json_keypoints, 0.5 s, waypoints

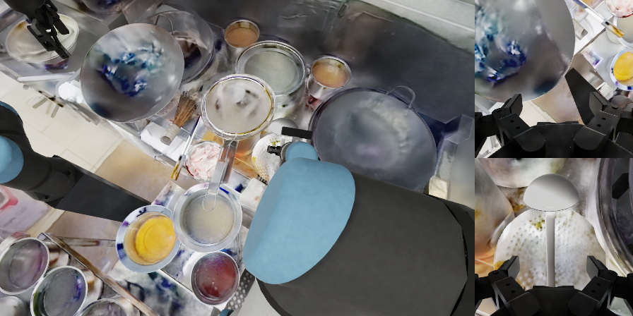R 515 -191 168, 42 15 -90, 34 -94 0, 85. L 337 443 499, 1 0 -100, -66 -75 -1, 85. Camera 140 -200 929, 32 19 -93, 51 -86 0
{"right": {"points": [465.3, -208.6, 275.2, 497.3, -141.3, 167.5, 532.9, -240.0, 167.6]}, "left": {"points": [335.7, 443.3, 618.6, 302.3, 403.8, 498.3, 371.5, 482.7, 499.0]}}

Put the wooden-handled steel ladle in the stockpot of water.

{"right": {"points": [460.2, -205.1, 268.3, 490.8, -137.3, 160.5, 527.7, -235.5, 160.3]}, "left": {"points": [335.7, 443.3, 618.5, 302.2, 403.8, 498.2, 371.4, 482.7, 498.8]}}
